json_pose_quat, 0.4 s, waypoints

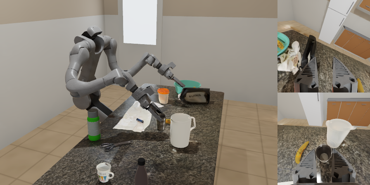R 603 -247 131, 70 9 -71, 13 -99 0, 73. L 642 275 183, 81 1 -59, 26 -90 35, 69. Camera 970 -1665 829, -32 88 -34, 94 34 0
{"right": {"position": [0.603, -0.247, 0.131], "rotation": [0.027, -0.922, -0.059, -0.381], "gripper": 0.073}, "left": {"position": [0.642, 0.275, 0.183], "rotation": [0.100, 0.867, 0.203, 0.444], "gripper": 0.069}}

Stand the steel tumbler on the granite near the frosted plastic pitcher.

{"right": {"position": [0.628, -0.191, 0.122], "rotation": [0.045, -0.918, -0.104, -0.379], "gripper": 0.069}, "left": {"position": [0.640, 0.338, 0.187], "rotation": [0.094, 0.857, 0.255, 0.437], "gripper": 0.074}}
